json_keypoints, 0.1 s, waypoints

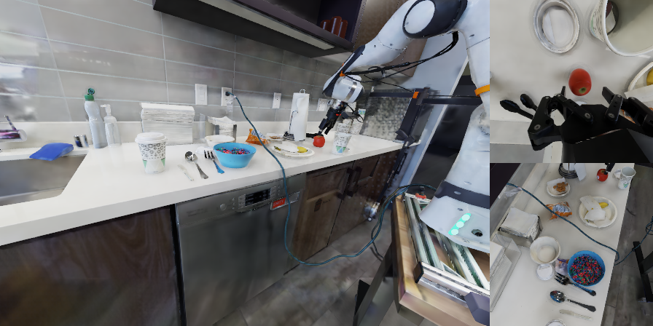R 522 -402 83, 26 -5 -96, 18 98 0, 88. Camera 249 741 259, 57 -74 -36, -77 -63 8
{"arm": {"points": [490.9, -396.9, 198.2, 512.3, -455.5, 82.3, 532.2, -349.2, 82.7]}}

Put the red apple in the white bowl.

{"arm": {"points": [500.7, -400.8, 166.8, 521.6, -460.5, 51.5, 541.6, -354.5, 50.7]}}
